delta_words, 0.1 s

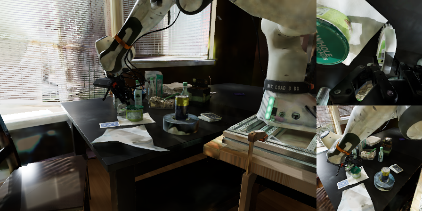R -174 245 1025, 23 93 29, -80 1 60, 32. Camera 309, 0 24 97, 100 0 0

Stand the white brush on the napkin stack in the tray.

R left 7 down 6 away 3 tipleft 1 close 31
